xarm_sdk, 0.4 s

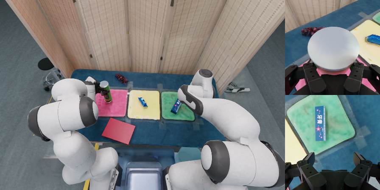R 453 -290 249, 7 -3 -100, -44 -90 0, 80. L 558 333 185, 57 -45 -69, -61 -80 2, 61. Camera -87 17 1123, 55 2 -84, 7 -100 2
right.set_servo_cartesian([453.4, -290.1, 248.6, -179.8, -4.2, -25.8])
right.set_gripper_position(797)
left.set_servo_cartesian([557.9, 332.7, 185.1, 178.0, -46.4, -35.8])
left.set_gripper_position(612)

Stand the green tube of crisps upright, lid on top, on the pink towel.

right.set_servo_cartesian([453.6, -290.1, 248.6, -179.8, -4.2, -25.8])
right.set_gripper_position(796)
left.set_servo_cartesian([564.2, 321.8, 165.6, 179.9, -47.9, -38.3])
left.set_gripper_position(610)
